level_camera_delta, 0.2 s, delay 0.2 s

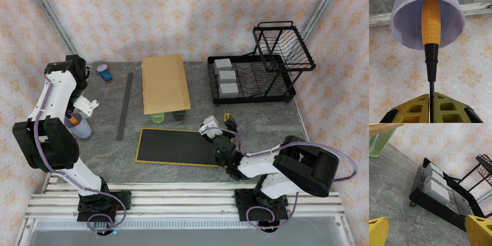R 135 711 420, -1 12 99, 78 -63 9, 78. L -468 644 434, -66 75 -2, -6 -8 -100, 4. Camera 854, 0 87 49, 100 0 0

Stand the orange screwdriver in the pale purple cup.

R448483480515487463491 L495545500507500504496
